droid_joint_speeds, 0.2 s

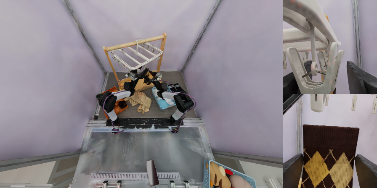R joints 30 94 46 80 -14 1, 386 -33 350, 59 61 52, 67 -74 11, 67. L joints -38 98 59 86 5 0, 368 0 440, 48 -48 73, -66 -75 -6, 43. Camera -188 4 950, 50 2 -86, -1 -100 -3

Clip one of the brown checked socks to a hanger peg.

[0.00, -0.04, 0.03, -0.07, 0.00, 0.00, 0.30, 0.00, -0.01, 0.08, -0.08, 0.00, -0.01, 0.53]
